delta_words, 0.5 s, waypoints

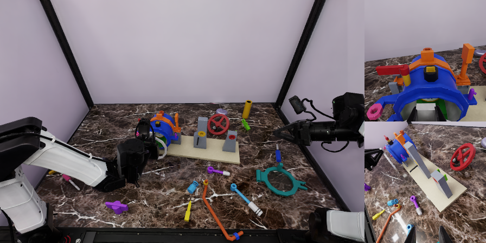R 311 417 429, -75 47 47, 65 38 66, 24. L -130 483 490, 16 13 98, 98 5 -17, 19. Camera 634, -1 65 76, 100 2 0

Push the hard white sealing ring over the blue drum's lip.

R right 0 tipaway 0 open 1 L right 3 up 19 away 1 tipaway 2 cw 1 tipright 3 close 19
